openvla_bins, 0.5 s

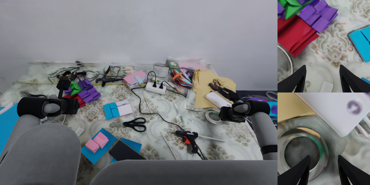R 466 129 747, 8 27 96, 98 13 -12, 42. L -311 61 650, 5 7 100, 100 7 -6, 50. Base. Camera 654, 1 -70 -72

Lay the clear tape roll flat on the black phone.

128 131 138 128 128 128 119 128 128 128 128 128 128 147 128 128 128
